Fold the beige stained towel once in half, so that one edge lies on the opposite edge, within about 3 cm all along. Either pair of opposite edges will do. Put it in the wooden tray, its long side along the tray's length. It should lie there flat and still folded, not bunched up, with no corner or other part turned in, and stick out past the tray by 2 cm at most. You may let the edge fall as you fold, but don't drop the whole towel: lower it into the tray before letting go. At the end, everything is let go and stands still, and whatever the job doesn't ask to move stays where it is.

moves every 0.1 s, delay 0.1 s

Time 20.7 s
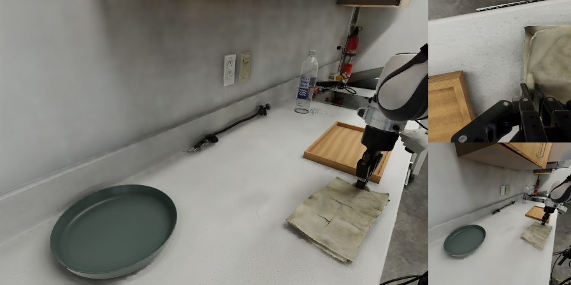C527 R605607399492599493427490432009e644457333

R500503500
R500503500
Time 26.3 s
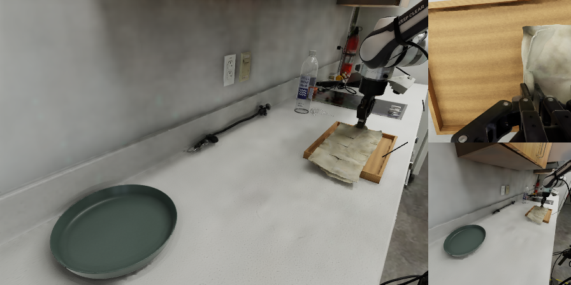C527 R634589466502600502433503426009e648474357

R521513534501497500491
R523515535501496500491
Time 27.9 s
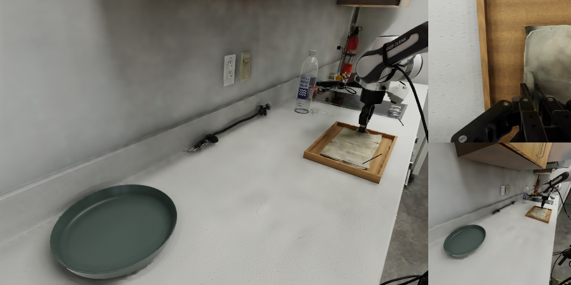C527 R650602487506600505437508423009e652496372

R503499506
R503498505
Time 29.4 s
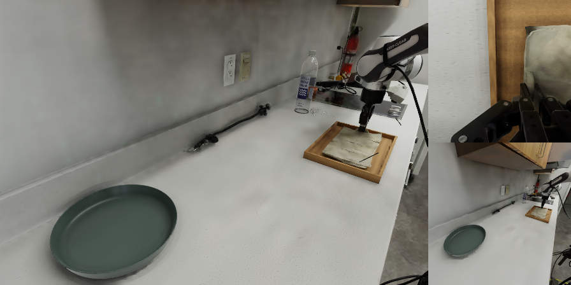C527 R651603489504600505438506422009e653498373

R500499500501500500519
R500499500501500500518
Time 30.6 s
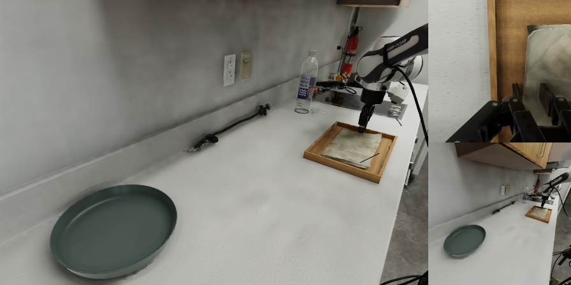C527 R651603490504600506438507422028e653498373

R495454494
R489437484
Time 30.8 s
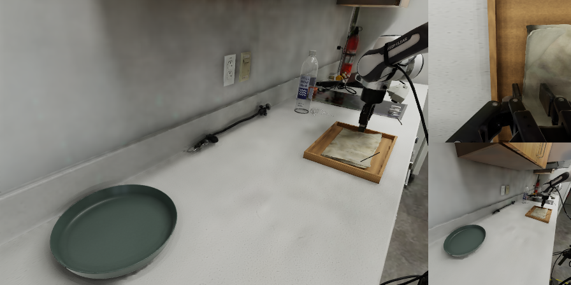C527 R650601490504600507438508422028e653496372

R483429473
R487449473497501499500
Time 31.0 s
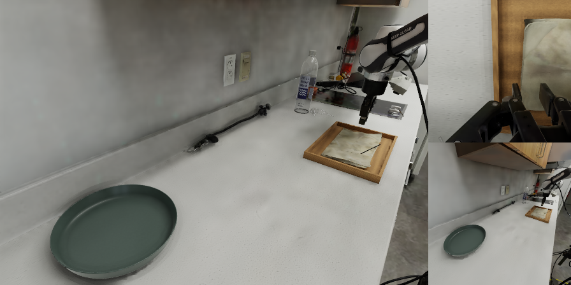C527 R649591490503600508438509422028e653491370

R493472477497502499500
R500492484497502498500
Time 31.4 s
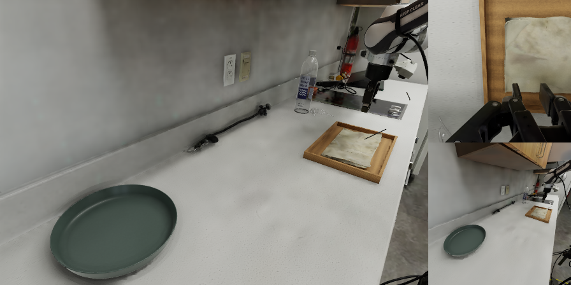C527 R645580484503600507439507421028e652482364

R504504498498502498500
R504501500
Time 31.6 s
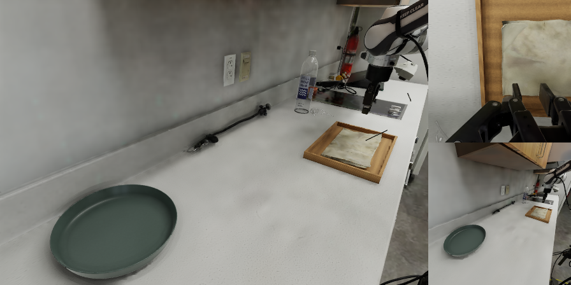C527 R645581484503600507439507421028e652482364

R503500502
R502500502
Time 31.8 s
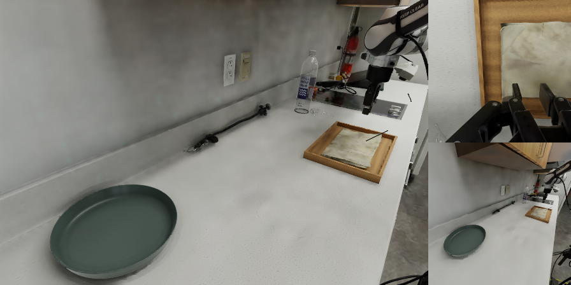C527 R646581483503600506438506422028e652482364

R501500503
R500500504
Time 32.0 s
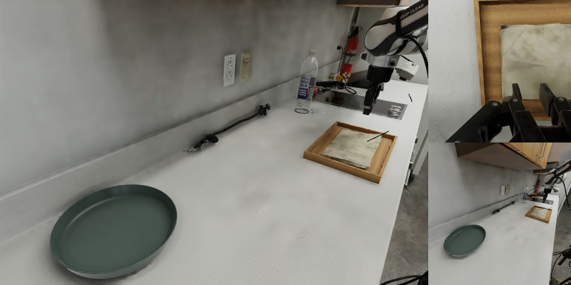C527 R646581483504600505437506422028e652482364

R499500504
R499501504
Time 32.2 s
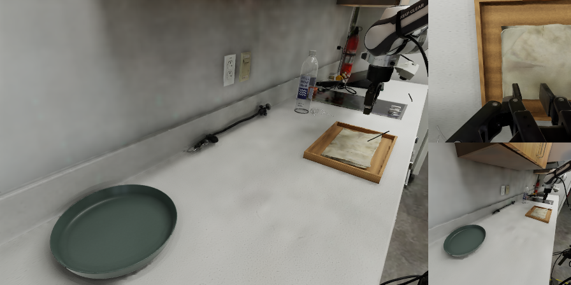C527 R646581483504600505437507422028e652482364

R500502503
R500502502
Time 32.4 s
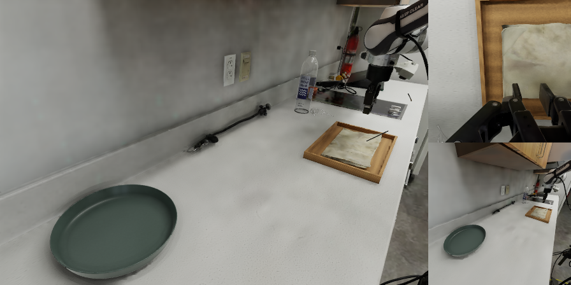C527 R646581483504600505438507422028e652482364

hold
hold
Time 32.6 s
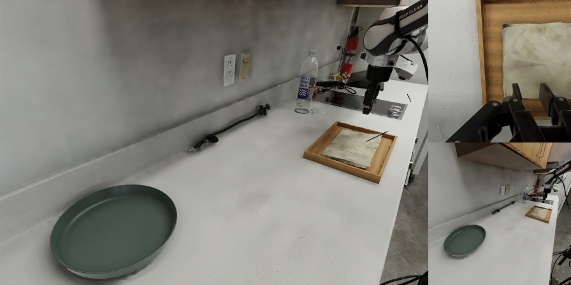C527 R646581484504600505438507422028e652483365

hold
hold
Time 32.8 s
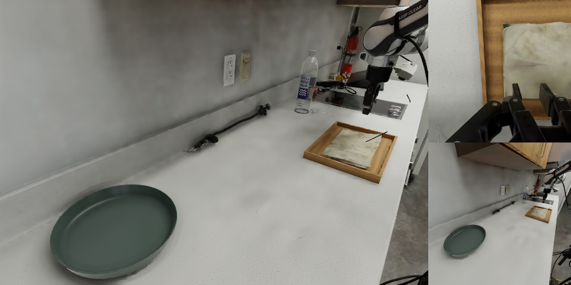C527 R646581484505600505438507422028e652483365

hold
hold
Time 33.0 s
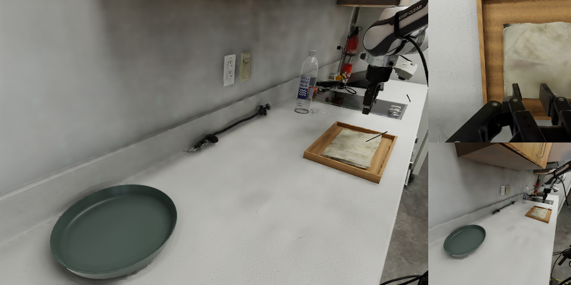C527 R646581484505600505438507422028e652483365

hold
hold
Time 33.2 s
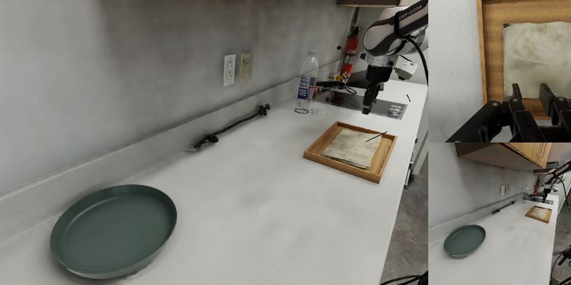C527 R646581484505600505438507422028e652483365

hold
hold
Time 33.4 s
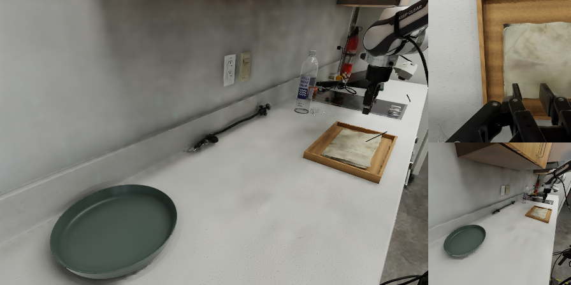C527 R646581484505600505438507422028e652483365

hold
hold
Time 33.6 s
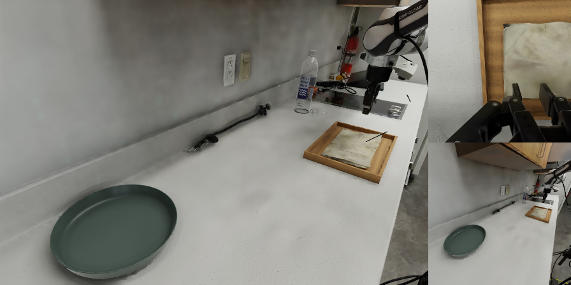C527 R646581484505600505438507422028e652483365

hold
hold
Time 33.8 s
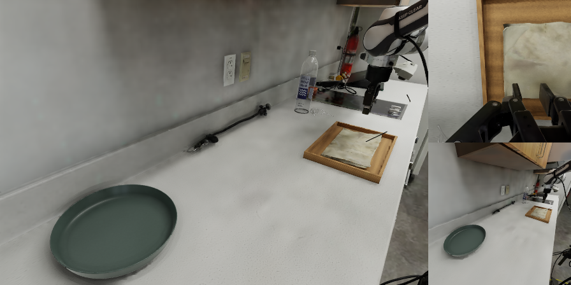C527 R646581484505600505438507422028e652483365

done
